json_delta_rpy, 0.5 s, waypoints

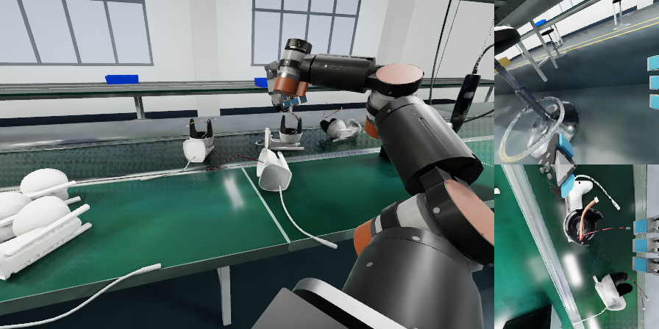R 548 -835 174, -28 2 -96, -2 100 3, 115, tips -101 -41 147, -147 -178 139, -118 -195 137, -89 -213 135. L 458 447 -450, 87 31 -38, 31 -95 -7, 144, tips -105 36 147, -157 204 127, -127 221 126, -95 235 127. Base. Head -51 25. Camera 100 -37 335, 57 -71 -41, -78 -63 1

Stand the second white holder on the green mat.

{"right": {"position": {"x": -8.4, "y": -3.5, "z": -2.2}, "rotation": {"roll": -0.1, "pitch": 0.1, "yaw": -1.1}, "grip": 0.83, "thumb": {"thumb_x": 0.0, "thumb_y": -0.2, "thumb_z": 0.0}, "index": {"index_x": 0.3, "index_y": 0.4, "index_z": 0.1}, "middle": {"middle_x": 0.3, "middle_y": 0.4, "middle_z": 0.1}, "ring": {"ring_x": 0.3, "ring_y": 0.5, "ring_z": 0.2}}, "left": {"position": {"x": -0.1, "y": 0.1, "z": -0.1}, "grip": 1.00, "index": {"index_x": -0.2, "index_y": 0.2, "index_z": -0.2}, "middle": {"middle_x": -0.1, "middle_y": 0.2, "middle_z": -0.2}}, "base": {"forward": -0.1, "left": 0.0, "turn_left": 0.0}, "head": {"pan": 0.3, "tilt": -0.1}}
